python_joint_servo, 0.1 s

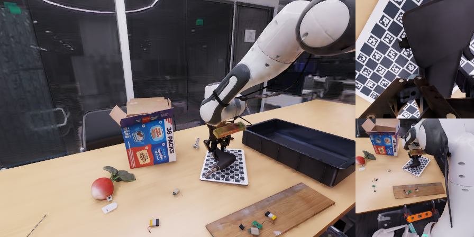R joints 7 39 -10 -100 -1 138 8, 659 -49 64, -3 -12 -99, 16 98 -12, 45. Camera 106 480 506, 83 -46 -32, -49 -87 -2
arm.servo_j([0.123, 0.674, -0.183, -1.749, -0.017, 2.415, 0.134])
arm.gripper.move(0.045)

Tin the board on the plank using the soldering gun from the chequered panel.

arm.servo_j([0.104, 0.735, -0.151, -1.692, 0.017, 2.392, 0.117])
arm.gripper.move(0.005)
